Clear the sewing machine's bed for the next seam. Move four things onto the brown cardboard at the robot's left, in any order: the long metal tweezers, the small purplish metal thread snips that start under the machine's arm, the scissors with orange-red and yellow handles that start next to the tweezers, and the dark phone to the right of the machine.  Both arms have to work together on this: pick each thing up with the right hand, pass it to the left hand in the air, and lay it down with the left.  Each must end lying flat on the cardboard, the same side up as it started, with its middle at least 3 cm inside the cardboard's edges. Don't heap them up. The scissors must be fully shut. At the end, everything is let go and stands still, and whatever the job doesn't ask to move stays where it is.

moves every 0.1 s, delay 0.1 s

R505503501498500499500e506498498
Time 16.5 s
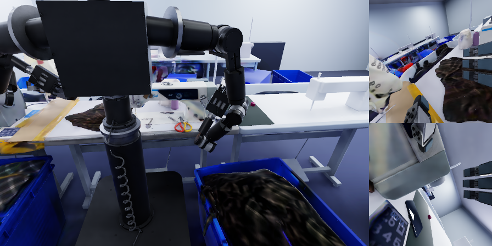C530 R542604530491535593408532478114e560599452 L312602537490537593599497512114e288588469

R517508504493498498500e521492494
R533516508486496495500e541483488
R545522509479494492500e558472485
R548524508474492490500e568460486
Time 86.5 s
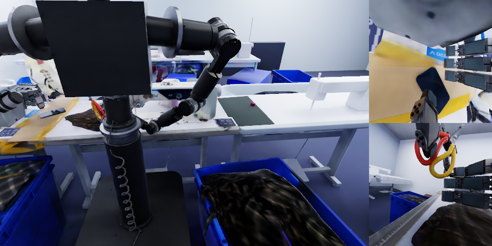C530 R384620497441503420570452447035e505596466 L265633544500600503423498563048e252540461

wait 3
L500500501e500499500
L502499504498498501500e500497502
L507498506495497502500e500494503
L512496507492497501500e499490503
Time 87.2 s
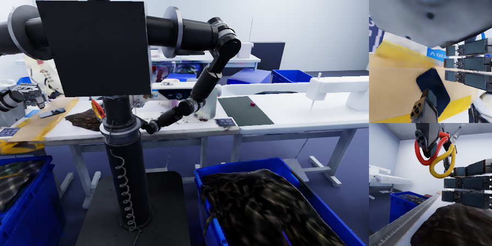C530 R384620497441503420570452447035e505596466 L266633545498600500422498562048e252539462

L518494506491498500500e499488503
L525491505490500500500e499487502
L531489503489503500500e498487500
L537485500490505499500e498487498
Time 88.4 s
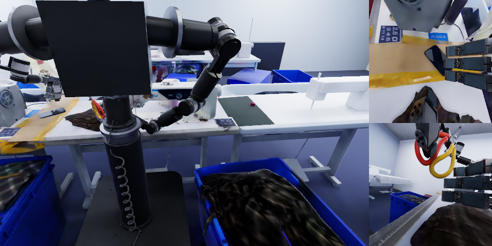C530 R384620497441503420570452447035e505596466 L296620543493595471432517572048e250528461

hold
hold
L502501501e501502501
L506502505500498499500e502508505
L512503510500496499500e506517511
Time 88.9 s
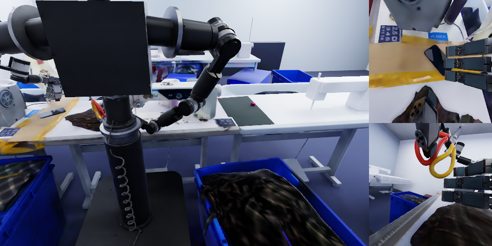C530 R384620497441503420570452447035e505596466 L297621544493595471432517571048e251530462

L518506513499495499500e509524517
L525507515498494499500e514530523
L532508513496493499500e520533528
L543507511494494499500e527535534
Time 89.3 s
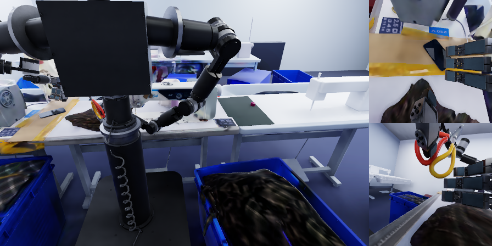C530 R384620497441503420570452447035e505596466 L305623549495595468427519565048e256540469

L549507505492495500500e533534537
L558504499489497500500e541532541
L566500490485500501500e548527542
L571494481483504502500e554521543
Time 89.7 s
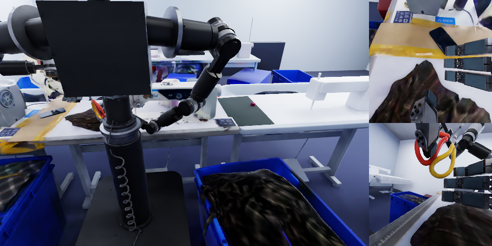C530 R384620497441503420570452447035e505596466 L326626550496589454423526558048e271553485

L572487472482508503500e559514541
L568480465482511505500e562507538
L562473458481514507500e564501534
L556466454482518508500e565495530
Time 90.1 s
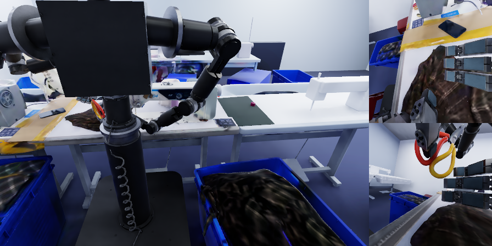C530 R384620497441503420570452447035e505596466 L354620537482572433428536559048e295559501

L547462453484519509500e562489524
L536461455486520510500e558486518
L527461460488520509500e551485513
L517465466490517509500e543485509
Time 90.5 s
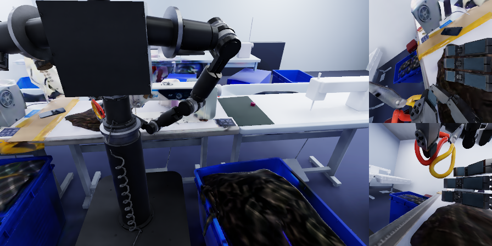C530 R384620497441503420570452447035e505596466 L372604518452551428441541569048e320555511

L511470473492515508500e535486505
L507477480495511506500e526489503
L504486489497506503500e514493501
L501495496e505497501
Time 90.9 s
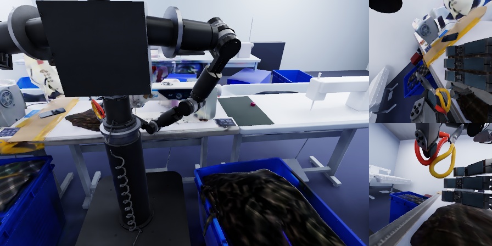C530 R384620497441503420570452447035e505596466 L376593507434538435451543575048e334550514

hold
hold
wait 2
L498507492501500500500e500505498
L492519475503501500500e499516493
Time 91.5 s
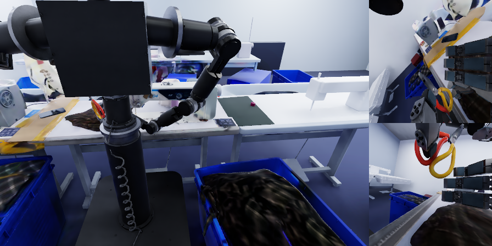C530 R384620497441503420570452447035e505596466 L376593506433537435451544576048e335550513

L490521471e499518492
L495510486e500508496
L499503497
hold
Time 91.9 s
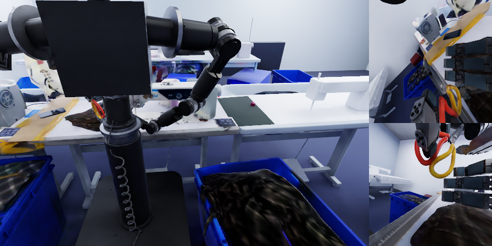C530 R384620497441503420570452447035e505596466 L373599498432538437451542577048e334555511

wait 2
L500500500497498503495
L500500501493496505495
L499500500491495506495
L500501500491495506493
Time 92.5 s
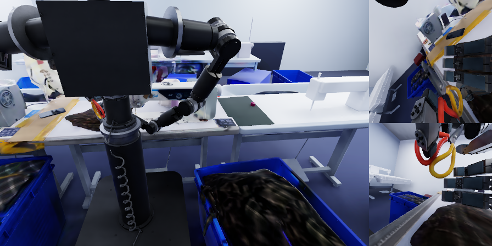C530 R384620497441503420570452447035e505596466 L373599498433531432447544572039e335555511

L500501500493496504495
L500500500495497503493e501494503
L500500500497498502500e500493503
hold
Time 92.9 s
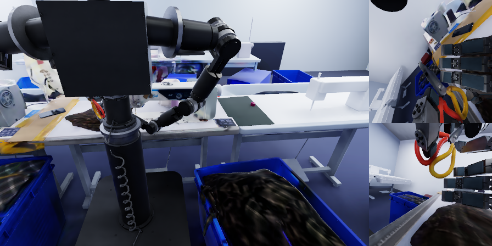C530 R384620497441503420570452447035e505596466 L373599498436520426440547565029e337554512

hold
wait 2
L500501501
L499501501
L499500501500500500492
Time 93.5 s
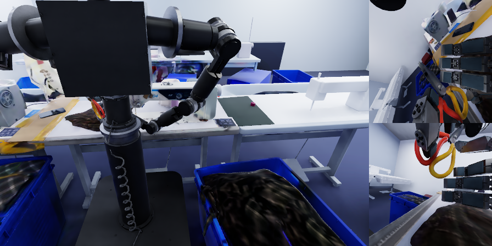C530 R384620497441503420570452447035e505596466 L373599498436519426440547564029e337553512

L499500501500500500492
L500501500500500500495
L500501500500500500494
hold
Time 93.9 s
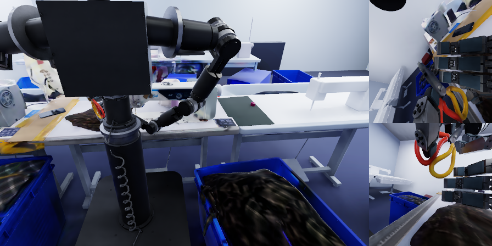C530 R384619497441503420570452447035e505596466 L373599498436519426440548564014e337553512

hold
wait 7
L500500500500500500496
hold
hold
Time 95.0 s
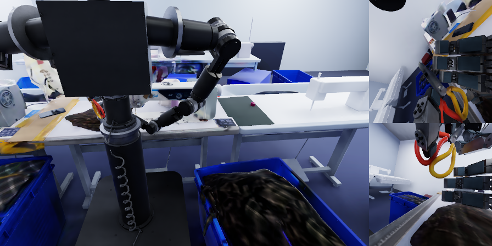C530 R384619497440503420570452447035e505596466 L373599499436519426440548564007e337553512

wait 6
L499499500
L499498500
L499498501
hold
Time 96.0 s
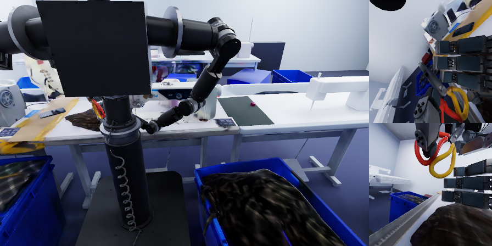C530 R384620497440503420570452447035e505596466 L373599499436519426440548564007e336553512

hold
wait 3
R500500499499500500511
R500500500499500500511
hold
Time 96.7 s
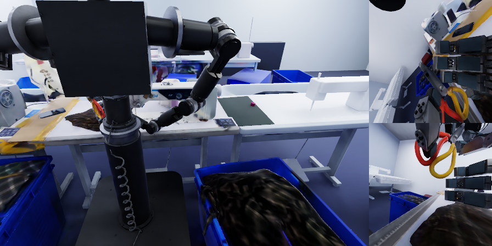C530 R384620497440503420570452447043e505596466 L373599499436519426440548564007e336553512

hold
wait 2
R500499500500500500508
R500500500500500500508
hold
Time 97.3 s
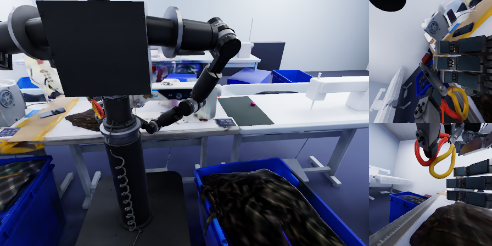C530 R384619497440502420570452447050e505596466 L373599499436519426440548564007e336553512

hold
hold
R500500500500500500507
R500500500500500500507
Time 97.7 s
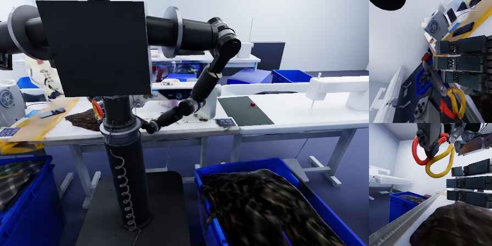C530 R384619498440502420569452447053e505596466 L373599499436519426440548564007e336553512

R500500500500500500509
R500500500500500500509
hold
hold
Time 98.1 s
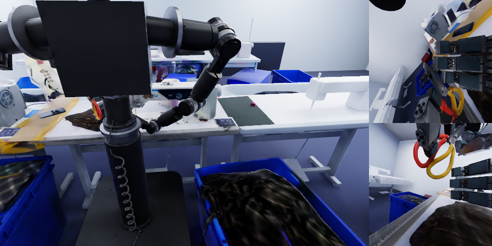C530 R384619497440502420570452447065e505596466 L373599499436519426440548564007e336553512

hold
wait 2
R500500500500500500509
R500500500500500500509
hold
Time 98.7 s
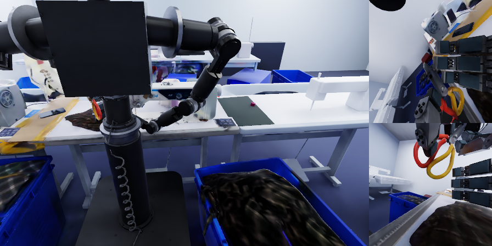C530 R384619497440502420570452447073e505596466 L373599499436519426440548564007e336553512

hold
hold
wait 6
L499500499
L498499498
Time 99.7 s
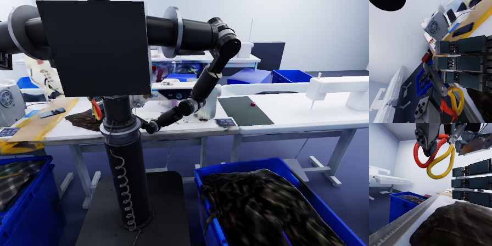C530 R384619497440502420570452447073e505596466 L373599499436519426440548564007e336553512

L496499497
L494499495501500500500
L491499494
L488498495502500501500
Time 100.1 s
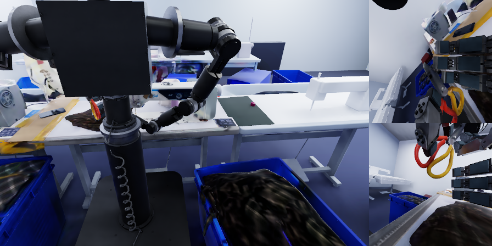C530 R384619497440502420570452447073e505596466 L371598497436520426440547565007e335553512

L492498497
R500500500500500500505 L491498498502500501500
R500500500500500500505 L487498499503500501500
L485498499503500501500
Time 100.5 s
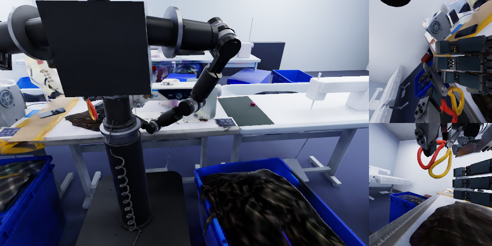C530 R384619497440502420570452447077e505596466 L367598496436522426439544566007e333553512

L491498499
R500500500500500500510 L492498501502500500500
R500500500500500500510 L488498503503500501500
L486498504504500501500
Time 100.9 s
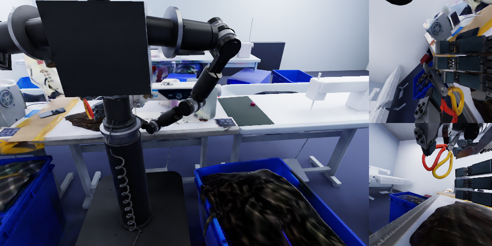C530 R384619497440502420570452447086e505596466 L362597496436524427439542568007e329553513

L487498504504500501500
L490498503
R500499500500500500510 L491498503502500501500
R500500500500500500510 L490498504503500501500
